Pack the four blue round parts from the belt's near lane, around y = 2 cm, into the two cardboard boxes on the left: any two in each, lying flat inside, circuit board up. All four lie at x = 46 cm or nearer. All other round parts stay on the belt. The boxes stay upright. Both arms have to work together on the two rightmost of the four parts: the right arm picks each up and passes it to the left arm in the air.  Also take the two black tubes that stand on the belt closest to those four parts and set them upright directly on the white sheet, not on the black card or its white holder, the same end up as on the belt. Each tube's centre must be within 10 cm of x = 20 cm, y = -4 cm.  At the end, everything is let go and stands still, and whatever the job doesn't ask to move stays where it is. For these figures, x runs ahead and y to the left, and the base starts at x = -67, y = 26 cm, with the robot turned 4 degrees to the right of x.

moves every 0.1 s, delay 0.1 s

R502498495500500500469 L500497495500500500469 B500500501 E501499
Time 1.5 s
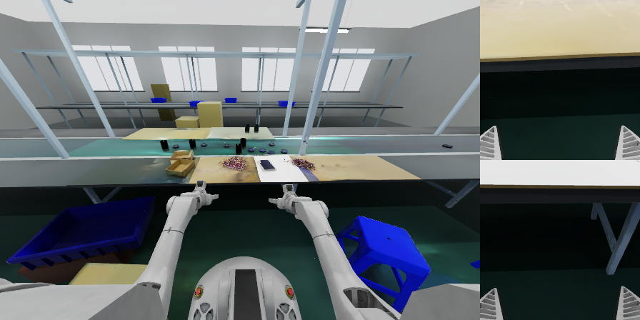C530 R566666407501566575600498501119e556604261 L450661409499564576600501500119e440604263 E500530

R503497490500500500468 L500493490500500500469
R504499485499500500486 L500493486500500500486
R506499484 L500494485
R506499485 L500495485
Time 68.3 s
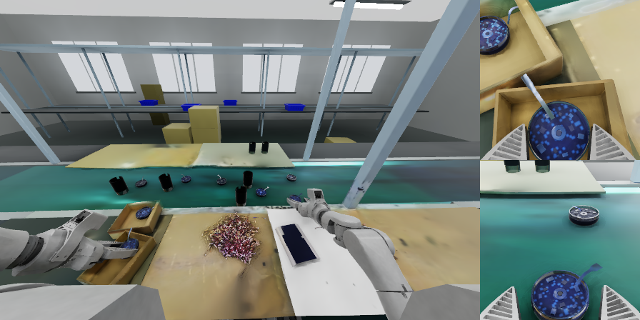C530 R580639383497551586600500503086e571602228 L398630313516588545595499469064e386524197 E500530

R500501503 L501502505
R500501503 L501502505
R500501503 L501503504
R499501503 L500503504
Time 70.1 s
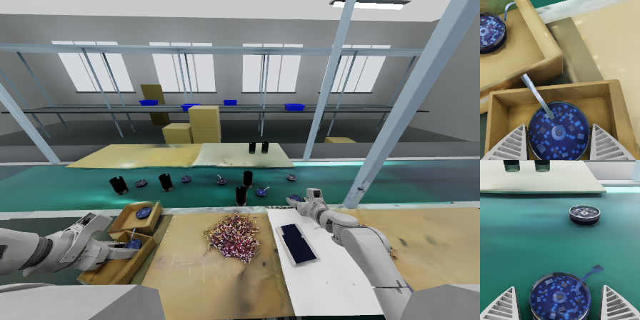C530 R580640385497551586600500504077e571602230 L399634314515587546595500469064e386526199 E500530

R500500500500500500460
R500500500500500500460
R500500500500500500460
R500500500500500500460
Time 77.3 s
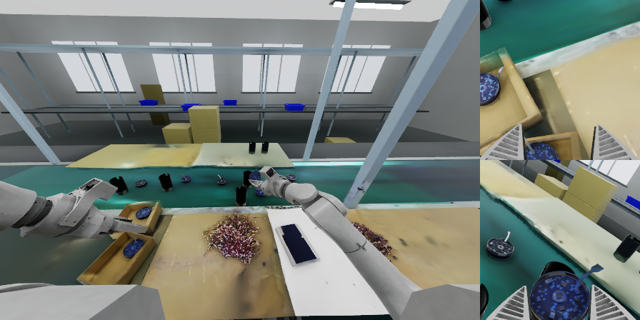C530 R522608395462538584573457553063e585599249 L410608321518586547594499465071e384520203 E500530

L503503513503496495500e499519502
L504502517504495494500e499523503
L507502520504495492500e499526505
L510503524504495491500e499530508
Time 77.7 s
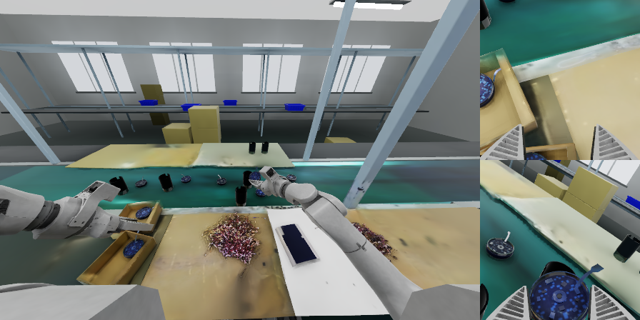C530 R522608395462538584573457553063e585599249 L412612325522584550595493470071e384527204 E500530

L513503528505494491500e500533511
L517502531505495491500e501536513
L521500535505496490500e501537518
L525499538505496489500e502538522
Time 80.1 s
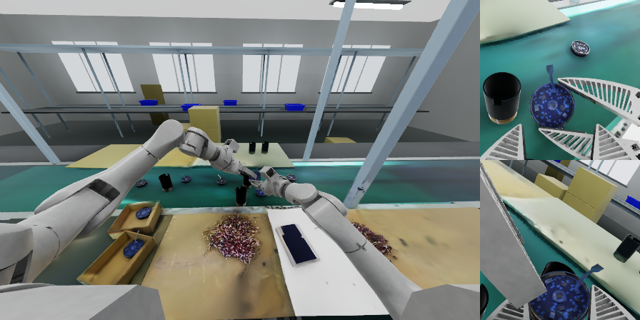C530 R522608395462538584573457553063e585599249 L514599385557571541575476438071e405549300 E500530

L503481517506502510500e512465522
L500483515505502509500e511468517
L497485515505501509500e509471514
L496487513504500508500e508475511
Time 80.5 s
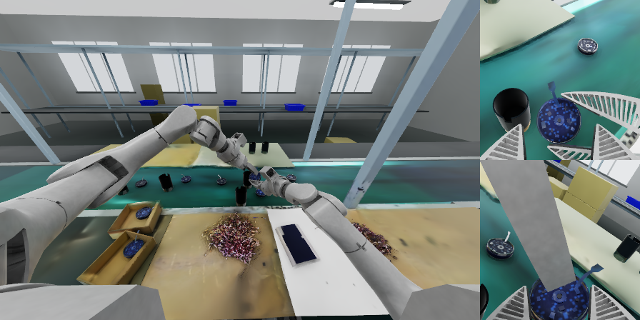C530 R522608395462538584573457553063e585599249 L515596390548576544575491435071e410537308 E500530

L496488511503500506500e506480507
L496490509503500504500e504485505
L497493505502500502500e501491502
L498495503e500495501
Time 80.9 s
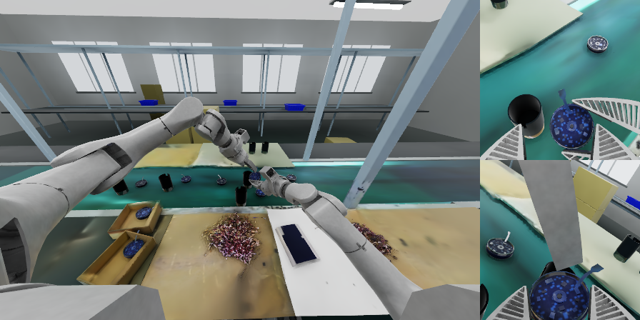C530 R522608395462538584573457553063e585599249 L514593393542578546575499434071e412530311 E500530

L499496502
L500497502
L500497501
L500498501
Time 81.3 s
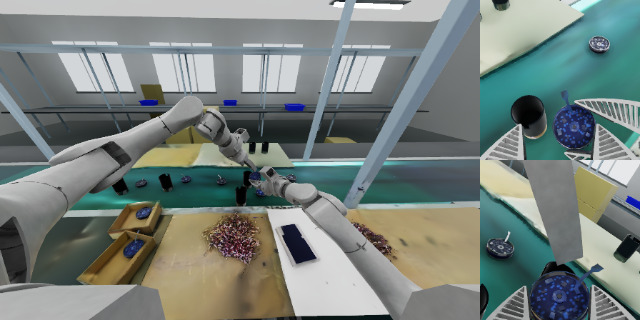C530 R522608395462538584573457553063e585599249 L513593394541578547575500434071e412529311 E500530

hold
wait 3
L506512498500500500508
L512524496500500501508
L510520495500500501505e503500502
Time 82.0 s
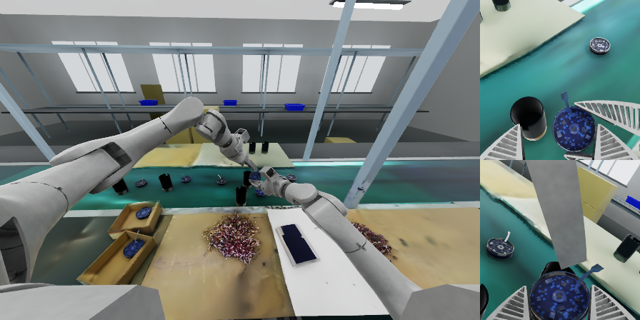C530 R522608395462538584573457553063e585599249 L514595394541578547576500434076e413530311 E500530

L509517497e502497502
L509512503
L509515501
L506512499
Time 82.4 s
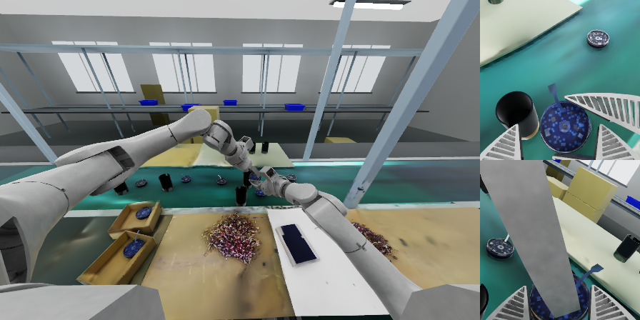C530 R522608395462538584573457553063e585599249 L518602393541578548576500435078e414531312 E500530

L504510502
L504510504e504497503
L505511504e505496503
L503503508
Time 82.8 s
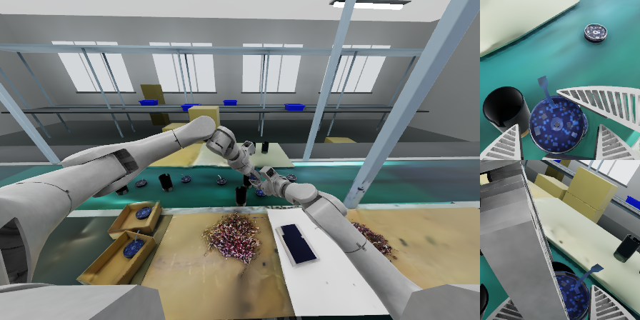C530 R522608395462538584573457553063e585599249 L520607393541578547575500434078e416532313 E500530

L502502506
L503504503
L503505503
L503505503
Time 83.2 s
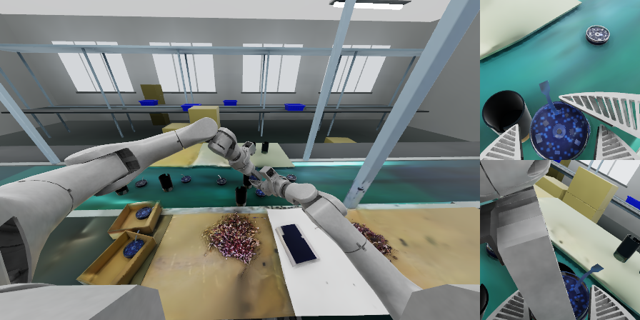C530 R522608395462538584573457553063e585599249 L521608395541578547576500435078e417531313 E500530

L502506503
L501505502
L500503500
L500502500
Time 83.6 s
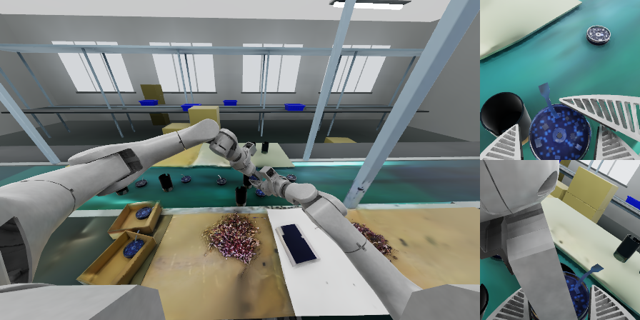C530 R522608395462538584573457553063e585599249 L522609396541578547576500434078e418532314 E500530

L500502500
L500502500
L500502500
hold
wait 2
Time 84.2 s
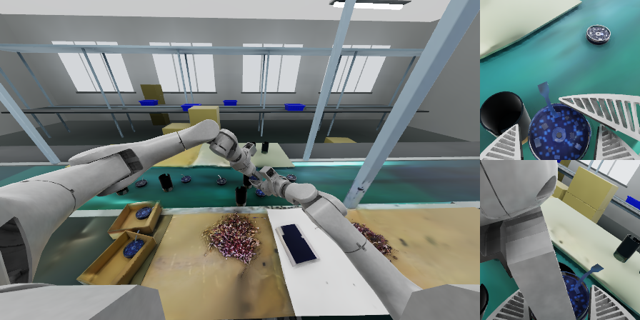C530 R522608395462538584573457553063e585599249 L522609396541578547576500434078e418532314 E500530

hold
L500500500500500500460
L500500500500500500460
L500500500500500500460
L500500500500500500460
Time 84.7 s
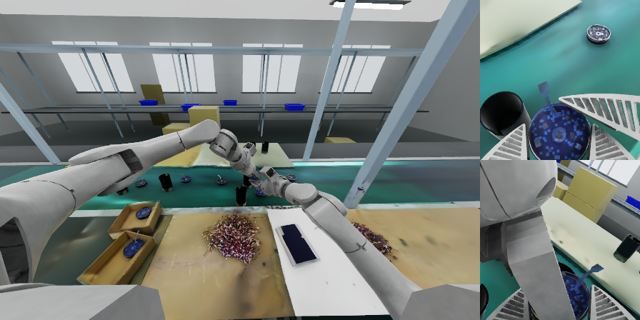C530 R522608395462538584573457553063e585599249 L522609396541578547576500434064e418532314 E500530

L500500500500500500460
hold
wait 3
R500500500500500500522
R500500500500500500522
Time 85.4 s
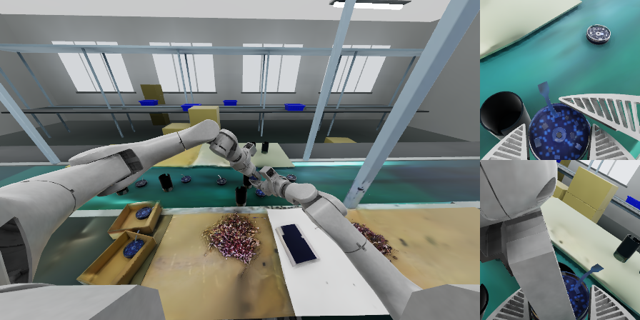C530 R522608395462538584573457553063e585599249 L522609396541578547576500434064e418532314 E500530

R500500500500500500520
hold
hold
hold
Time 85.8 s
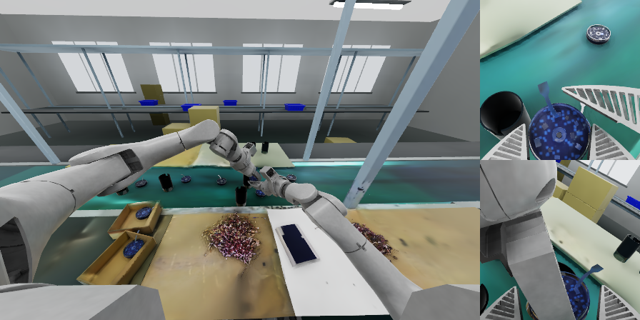C530 R522608395462538584573457553082e585599249 L522610396541578547576500434064e418532314 E500530

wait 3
R502497496
R504493491
R506494487
R505496486
R504497486
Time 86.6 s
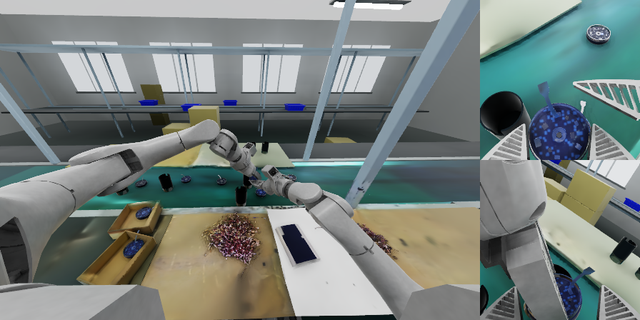C530 R524605393462537585573456552082e586599248 L522610396541578547576500434064e418532314 E500530

R503498488
R504498488 L500498501
R504497487 L499497502
R504496486 L499495502
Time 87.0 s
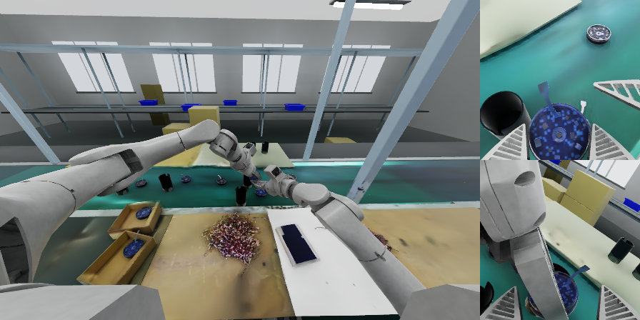C530 R525602389462537585573456552082e588599245 L522610396541578547576500435064e418532314 E500530

R504496486 L499494502
R505496486 L499493502
R504497486 L500493501
R504497485 L500493501
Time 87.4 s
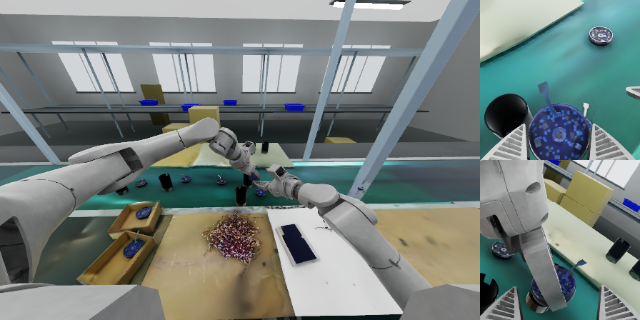C530 R528599384462537585573456552082e590598242 L521608397540578548576501435064e418531314 E500530

R504496485 L500494501e500490501
R499504489496500501500 L497491498500500499490e493491497
R494512492494499503500 L493486497502499498490
R491512494494499504500 L492486495503499497490
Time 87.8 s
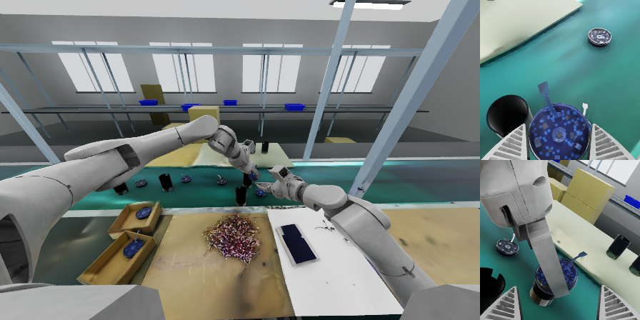C530 R528599380462539584574458553082e590598240 L521605397541578548576500435064e417529313 E500530

R493511495495499503500 L492490492502499497490
R492512495495499503500 L491491492502499498490
R492513495494499503500 L491490493502499498490
R494508496496500502500 L494494495
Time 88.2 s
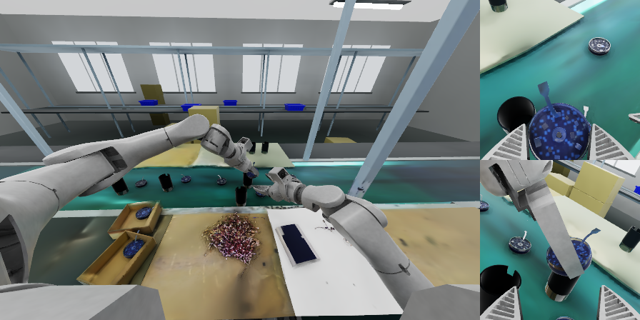C530 R526602378459542581575464556082e589599240 L518601394543575551576501435064e411529310 E500530

R494507496496499502500 L493495494501500498490
R492509496495499503500 L492493492502500498490
R493510496495499503500 L490493492503499497490
R493510496495499503500 L489492492503498497490
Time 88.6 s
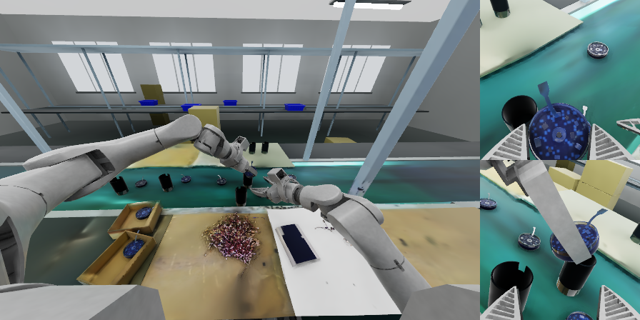C530 R523606376457547577575471559082e587599242 L515598392545572553576500435064e406529306 E500530

R493511496495499503500 L488493492503499498490
R494510496495500503500 L489493492502499498490
R494509496495500503500 L491494492502499498490
R493510495495499503500 L495497495
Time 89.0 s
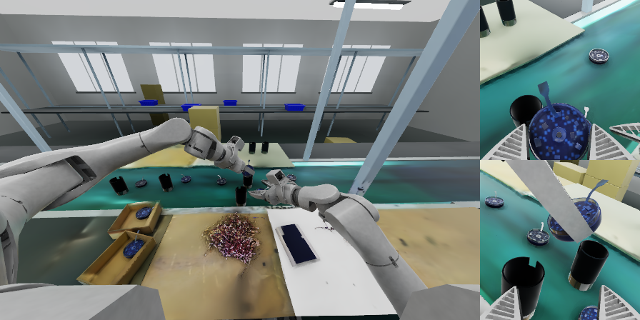C530 R521610375454550574576478562082e585600243 L511594389546568557577500436064e400530301 E500530

R492511495495499503500 L497500498
R493510496495499503500
R494509496496499503500
R495508497496500503500
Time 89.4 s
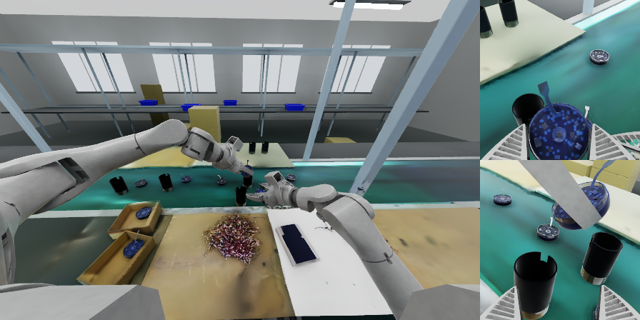C530 R518614373451552570575485564082e583600244 L510594388546567557578500437064e398530299 E500530

R495507497496500502500
R495507496496499502500
R494506497497499502500
R495506497497500502500
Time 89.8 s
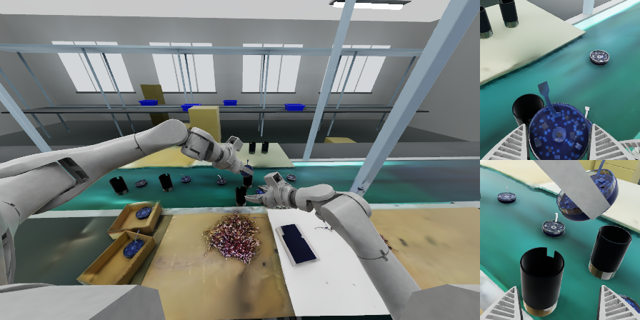C530 R517616372450554567575490565082e582601245 L510594388547567557578500437064e398530299 E500530

R497504498
R497504498
R496504497498499501500
R495505497497499502500
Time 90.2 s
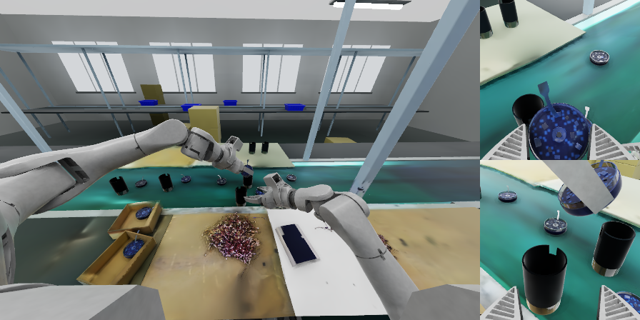C530 R516618372449555566576492565082e581601246 L510594388547567558578500437064e398530299 E500530

R496505497497499502500
R497504498
R497504498498500501500
R496504498
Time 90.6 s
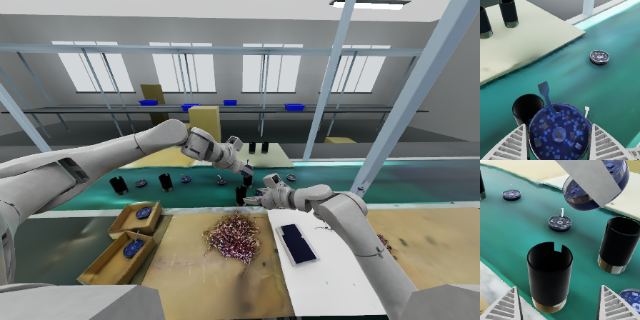C530 R515619371447556564575495566082e580601246 L510594388547567557578500437064e398530299 E500530

R496505497498499501500
R496505497497499502500e503499503
R496504497497499502500
R500504500
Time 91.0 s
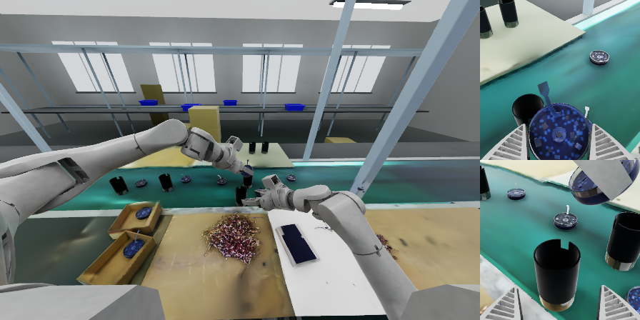C530 R513621370446557562575499567082e580601247 L510594388547567557578500437064e398530299 E500530

R499503499
R499502499
R499501499
R498501499
R498501499
R498501499
R498501499
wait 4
R496503503500500500505
R493505507500500500505
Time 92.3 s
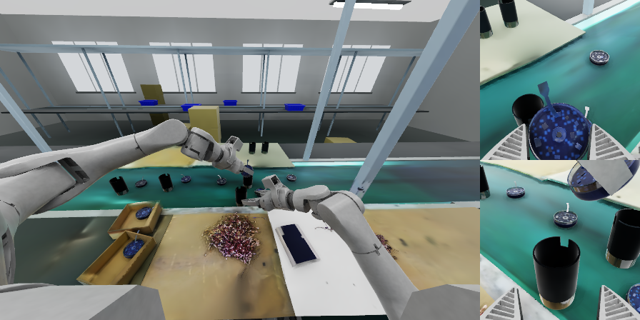C530 R512622370446557561575500567083e580601248 L510594388547567557578500437064e398530299 E500530

R492504511
R493503513
R497501509
R498501509
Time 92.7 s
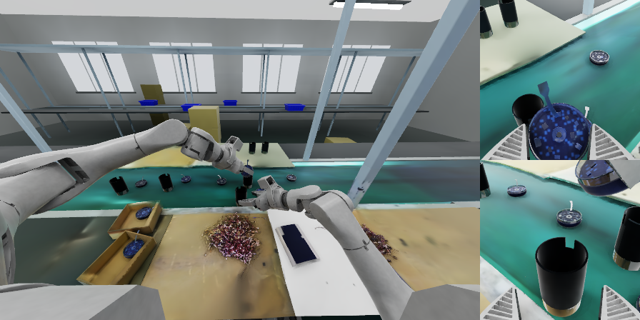C530 R509625373445558561574501567086e578601250 L510594388547567557578500437064e398530299 E500530

R497503509
R496502510
R496501509
R497501509
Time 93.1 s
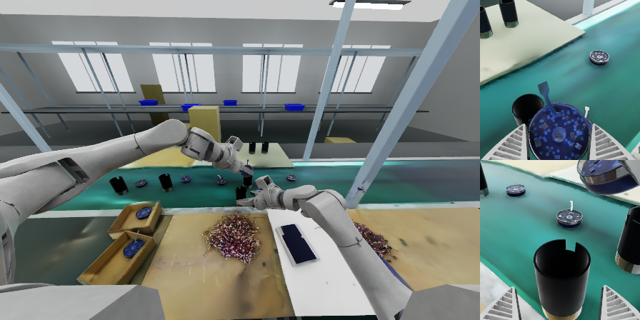C530 R506627375445558561574501567086e576601251 L510594388547567557578500437064e398530299 E500530

R498501508
R499501507
R499501507
R499500507
